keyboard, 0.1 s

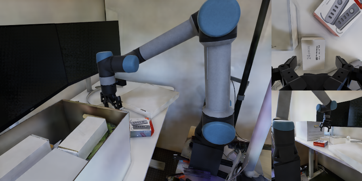R -121 451 734, 8 99 -8, 71 -12 -70, 85. Camera 588, 0 41 91, 100 0 0

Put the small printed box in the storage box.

> a3 f6 s3 x1
